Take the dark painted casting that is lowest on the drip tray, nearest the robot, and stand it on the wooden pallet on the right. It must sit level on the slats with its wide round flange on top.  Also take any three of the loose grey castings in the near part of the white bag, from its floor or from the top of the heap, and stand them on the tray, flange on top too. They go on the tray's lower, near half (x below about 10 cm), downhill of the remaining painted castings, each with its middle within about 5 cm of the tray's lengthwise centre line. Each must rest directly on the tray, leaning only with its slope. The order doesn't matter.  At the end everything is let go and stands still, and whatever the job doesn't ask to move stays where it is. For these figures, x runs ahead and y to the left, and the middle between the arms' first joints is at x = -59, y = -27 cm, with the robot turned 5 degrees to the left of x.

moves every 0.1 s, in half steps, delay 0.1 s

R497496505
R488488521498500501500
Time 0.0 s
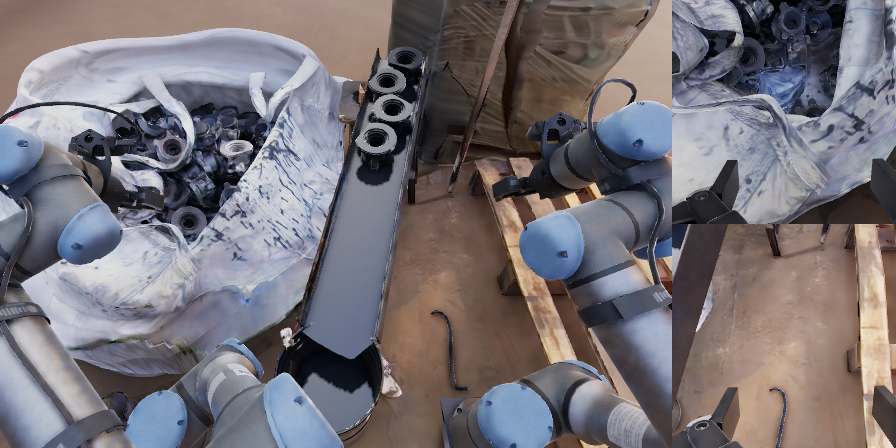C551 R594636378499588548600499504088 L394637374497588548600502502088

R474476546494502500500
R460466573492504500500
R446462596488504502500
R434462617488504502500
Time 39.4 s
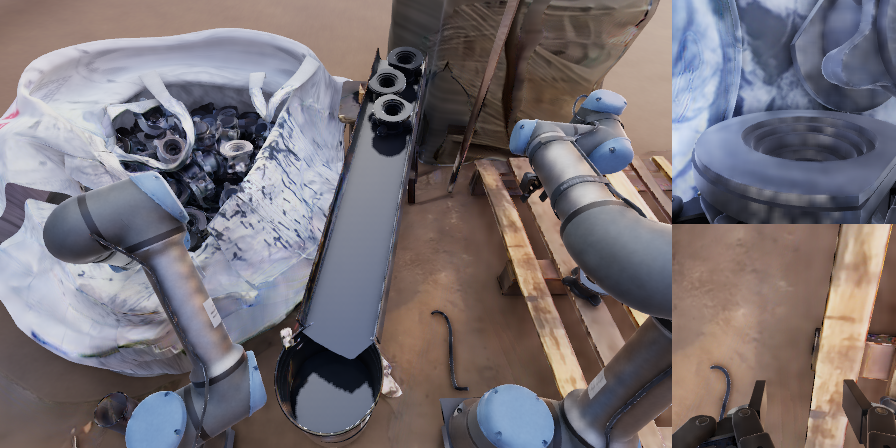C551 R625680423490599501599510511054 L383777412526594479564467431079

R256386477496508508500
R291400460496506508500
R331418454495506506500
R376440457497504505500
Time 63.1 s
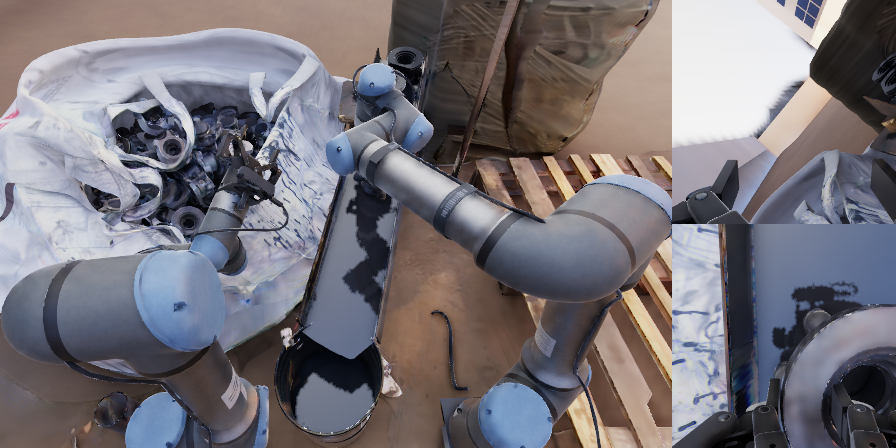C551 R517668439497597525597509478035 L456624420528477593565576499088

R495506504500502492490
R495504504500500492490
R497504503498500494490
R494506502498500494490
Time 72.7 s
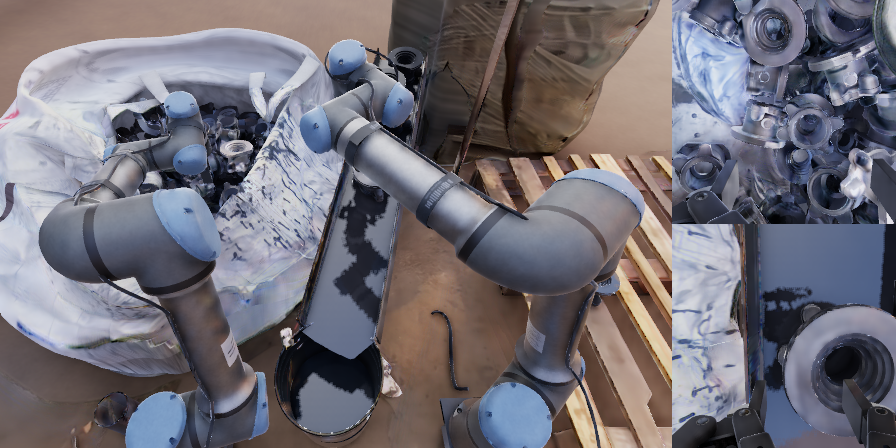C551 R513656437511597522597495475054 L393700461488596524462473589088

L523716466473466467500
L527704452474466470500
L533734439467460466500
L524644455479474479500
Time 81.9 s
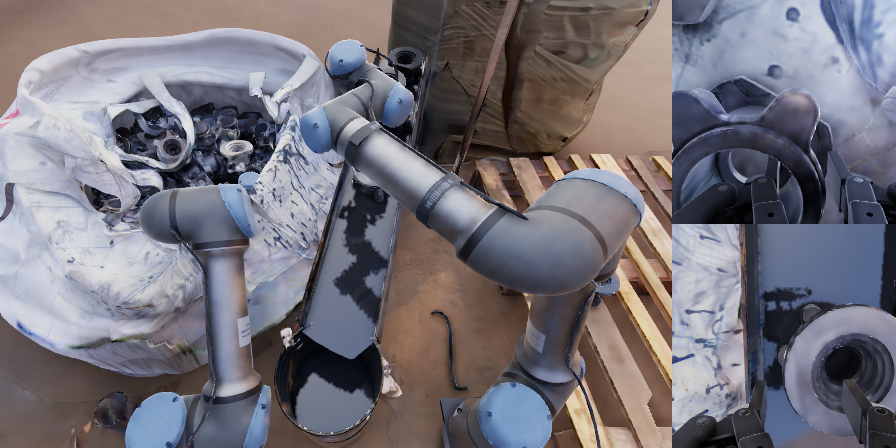C551 R513656437511597522597495475054 L426777459500600500433500574036

hold
hold
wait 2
L500500500498500501464
L500500500498500501464
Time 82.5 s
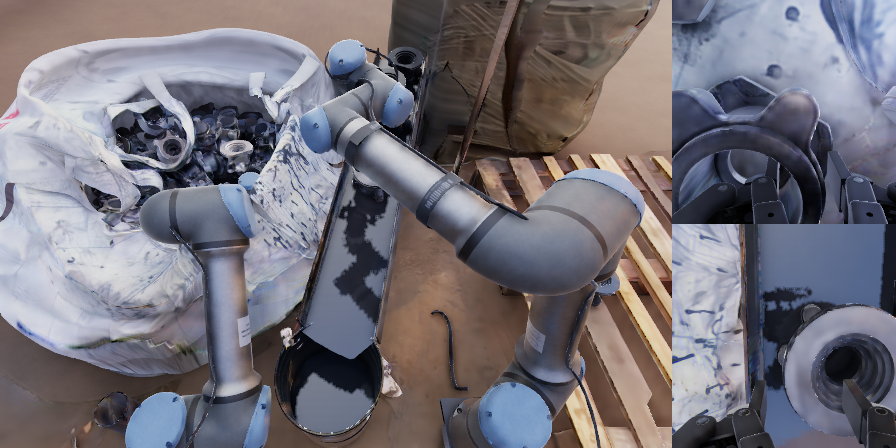C551 R513656437511597522597495475054 L426778459500600500433500574035

L501500502500500500466
L501500502502500499482
L499498503502500499488
L497494499500500500488
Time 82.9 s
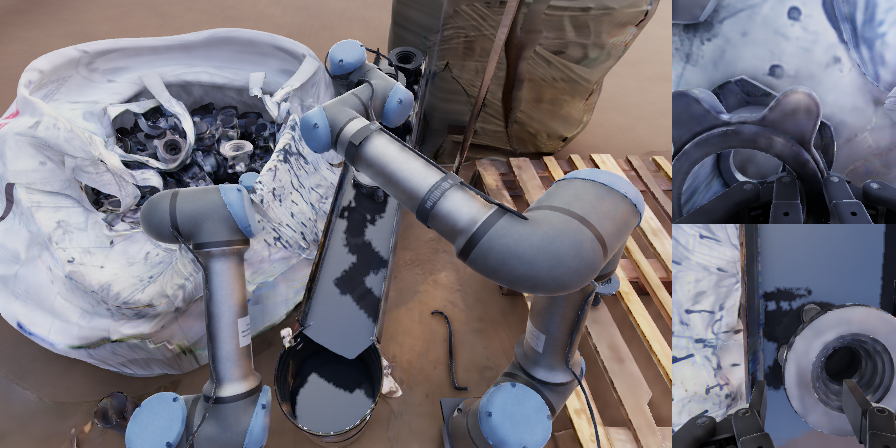C551 R513656437511597522597495475054 L427778458500600499433500574012

L499492503500500500488
L498494501
L499494503
L499494503
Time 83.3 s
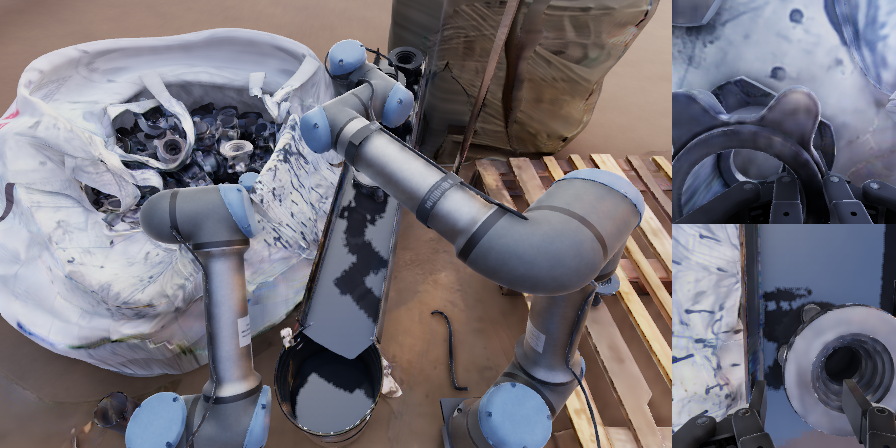C551 R513656437511597522597495475054 L427778458500600499433501574012

L499494503
L497484503
L494476502
L492466500
L493462504
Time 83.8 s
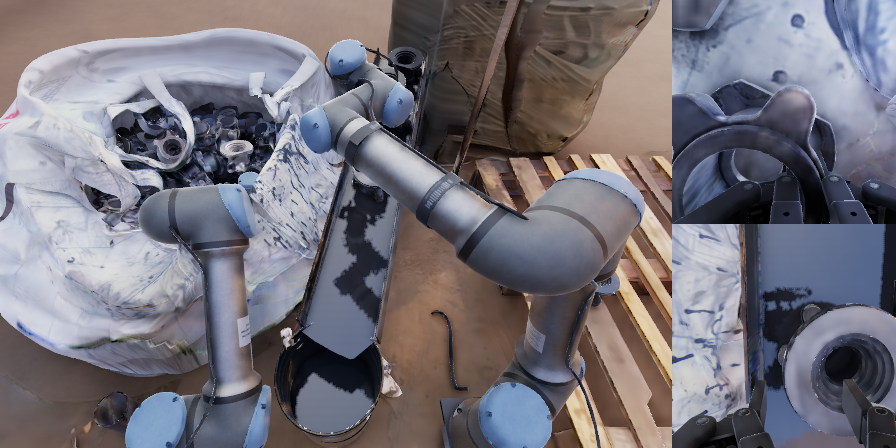C551 R513656437511597522597495475054 L426776457500600498433501574011

L500500500500500500490
L500500500
L504514505
L503504503
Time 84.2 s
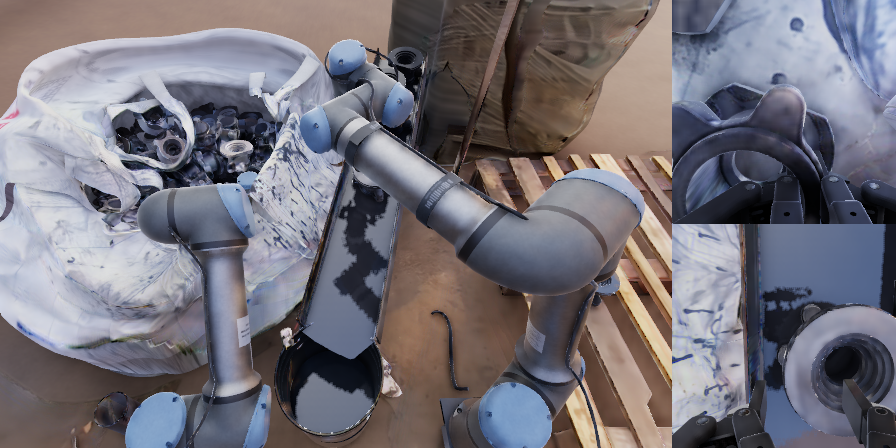C551 R513656437511597522597495475054 L426777457500600498433501574011

L503494497
L500484492
L505494496
L504496501
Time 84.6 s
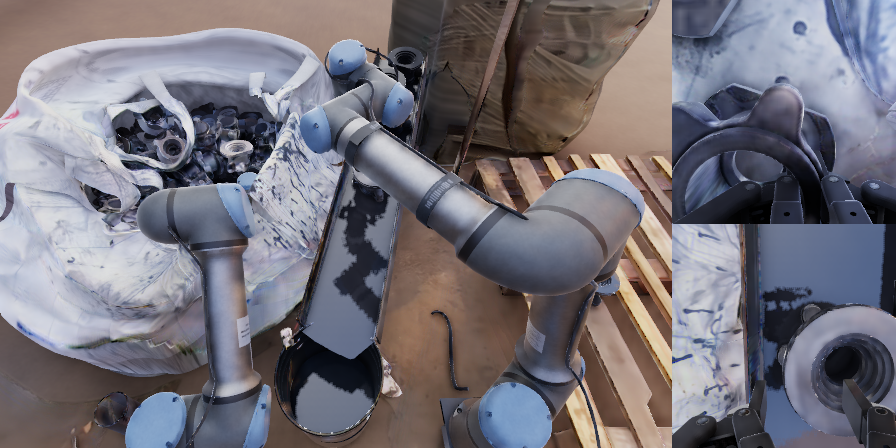C551 R513656437511597522597495475054 L426777455500600498433502574011

L502490512
L502480512
L501474516
L500468521
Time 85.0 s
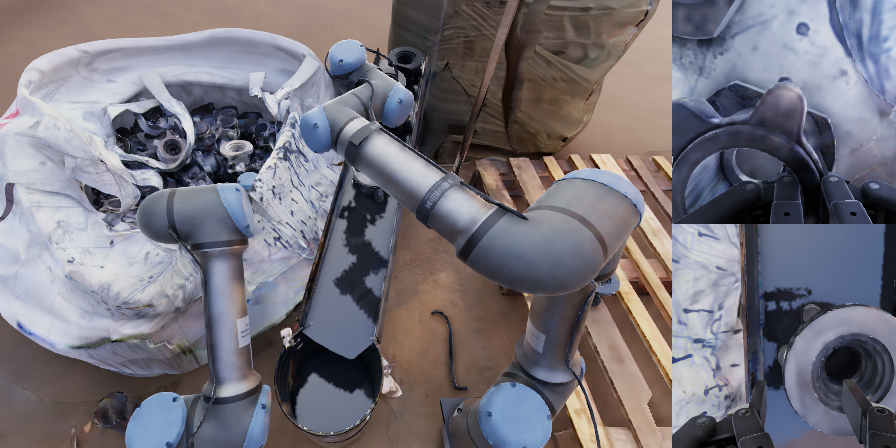C551 R513656437511597522597495475054 L426776456500600497433502574011

L500470519
L500476515
L501484510
L500486508
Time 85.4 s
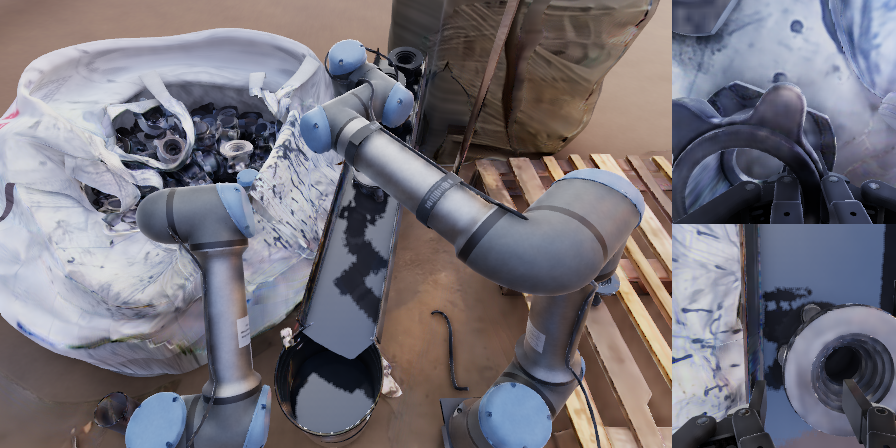C551 R513656437511597522597495475054 L426774457500600497433502574011

L500486508
L500488508
L500490506
L500490506
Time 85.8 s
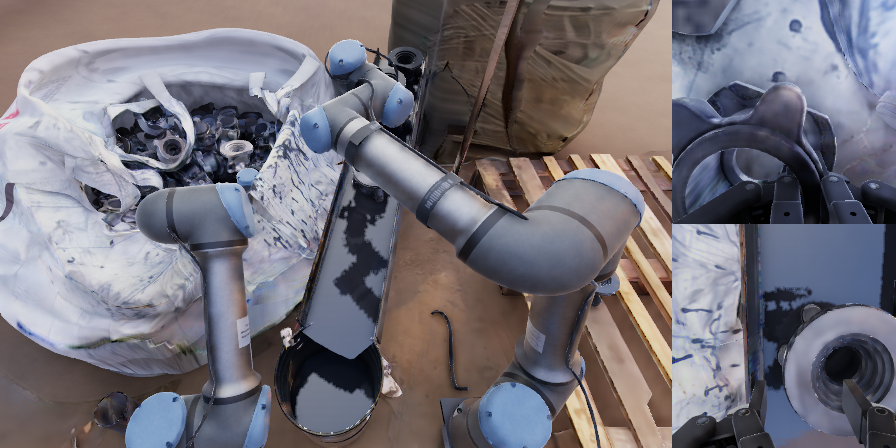C551 R512656437511597522597495475054 L426774458500600498433502574011

L500490506
L500490506
R493496498503500501500 L500492506
R477488494508498504500 L500492506
R450474488516498510500 L500490506
R426458479524498518500 L500490506
R406444466532498523500 L500492506
R393430452537496530500 L500492506
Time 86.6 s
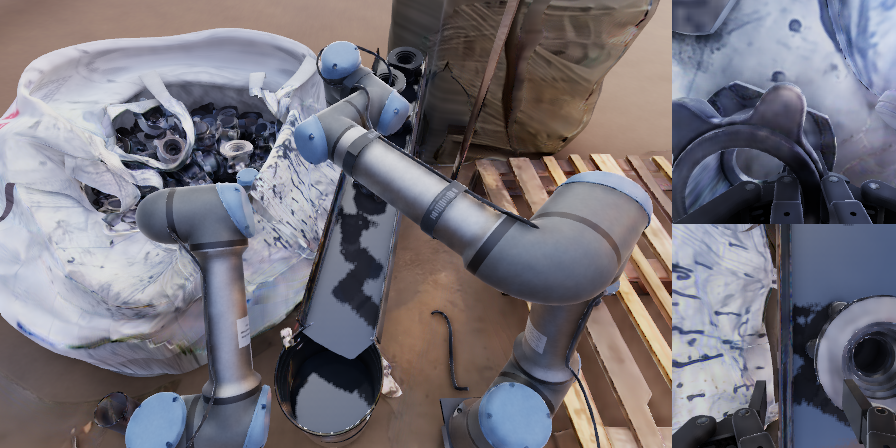C551 R501650434501594535597508477054 L426774458500600498433502574011

R384418438538496536500 L500490506
R384408423539496544500 L500490506
R390400411536498549500 L500492506
R401396397534496554500 L500492506
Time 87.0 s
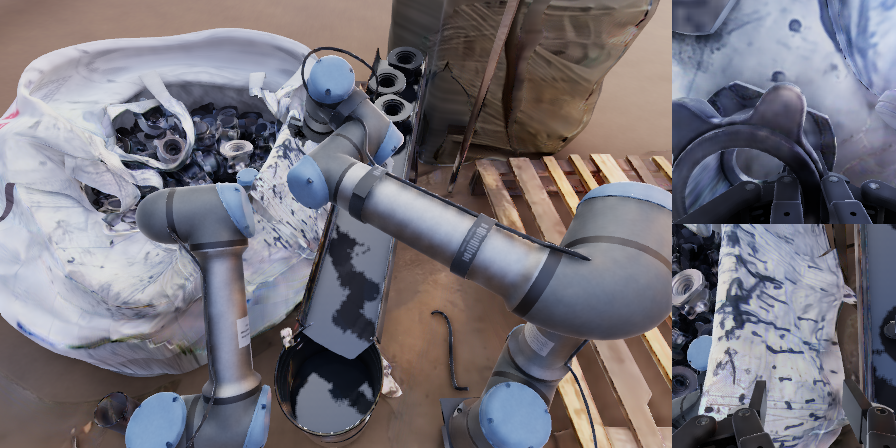C551 R482636423481582554593533483054 L426774458500600498433502574011

R417394390528496556500 L500490506
R435400384524496557500 L500490506
R452406387520496557500 L500492506
R469416394514496552500 L500492506
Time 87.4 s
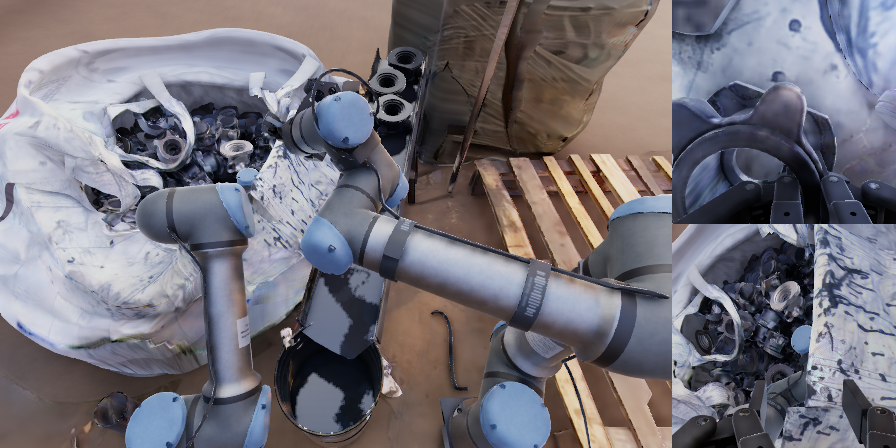C551 R467617403454559566575566494054 L426774458500600498433502574011

R484428407509496548500 L500492506
R495442422506496540500 L500490506
R501460441503496530500 L500492506
R501476464502496518500 L500492506
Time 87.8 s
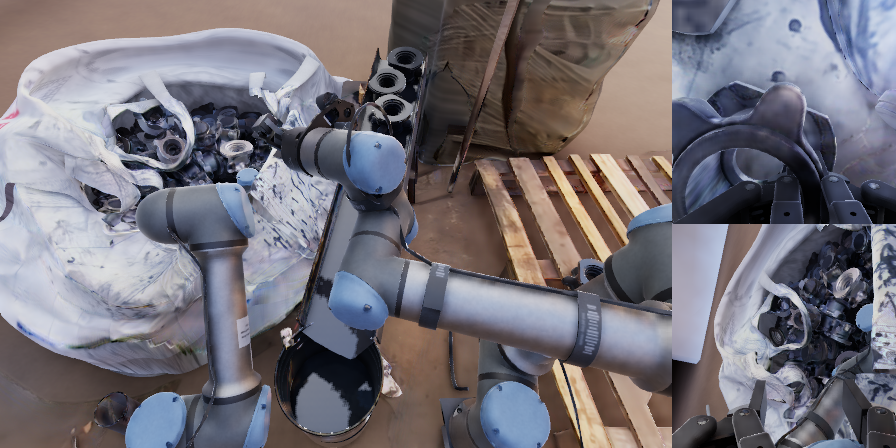C551 R464603385436537568551586501054 L426774458500600498433502574011

R502490485500498508500 L500492506
R499498496 L500492506
L500492506
L500492506
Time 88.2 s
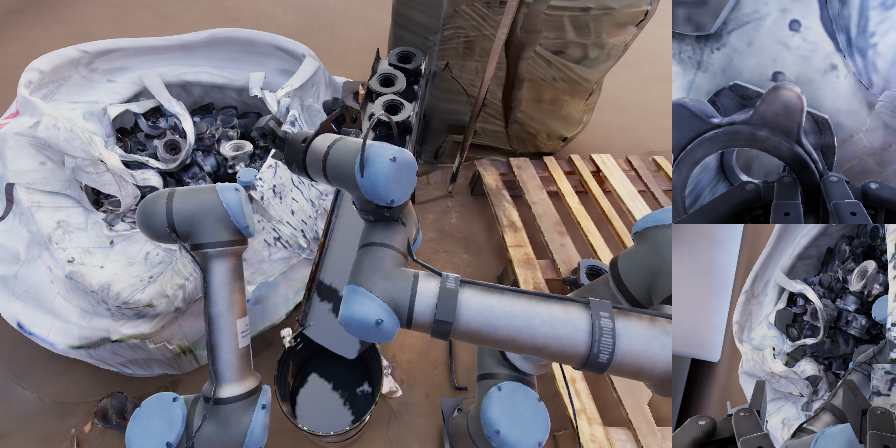C551 R464602383434534567548588502054 L426774458500600498433502574011

L500492506
L500492506
L500492506
L500492506
L500492506
L494482500500500500490
L488472495496500501490
L481460487492500500490
L477456486490500501490
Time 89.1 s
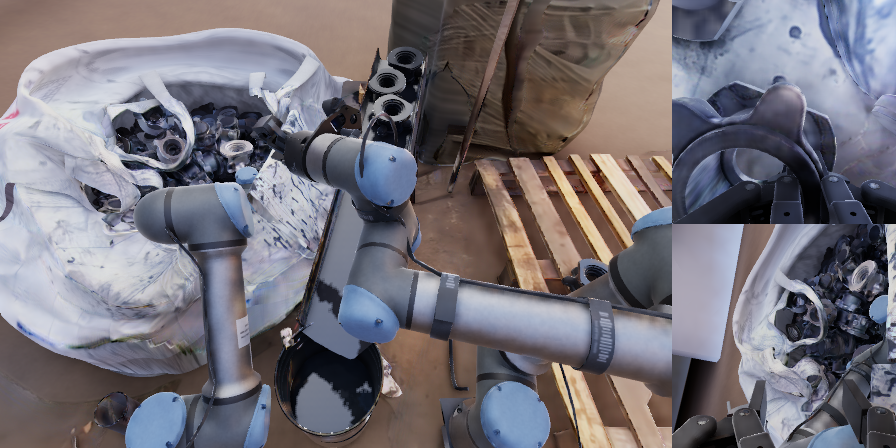C551 R464602383435534567548588502054 L425771456500600495433504574011

L474450485490500501490
L473450487490500501490
L471452486490500501490
L465454488492500500490
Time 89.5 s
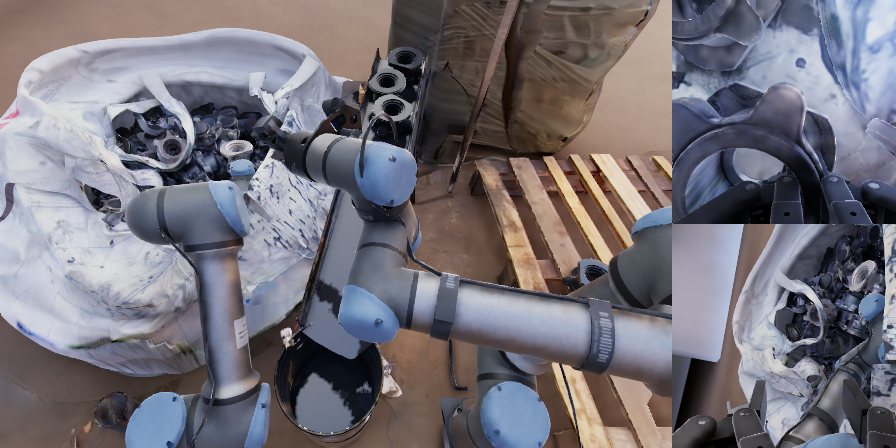C551 R464602383435534567548588502054 L420764452500599487433509574011

L465462490
L467470494
L469476495
L469478493501500502490
